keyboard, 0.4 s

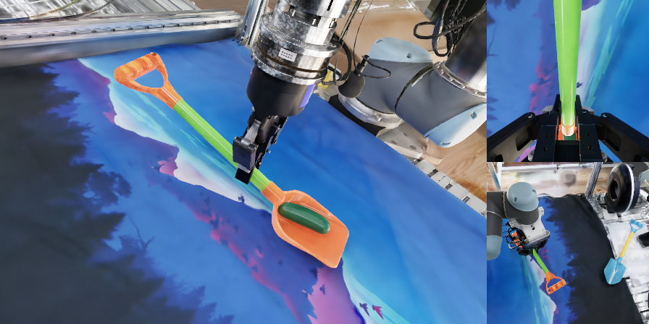R 108 353 428, 1 100 0, 46 0 89, 19. Camera 430, 18 62 77, 96 -27 0

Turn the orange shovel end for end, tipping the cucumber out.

> d19 r12 s22 i9 e17 j10 x19
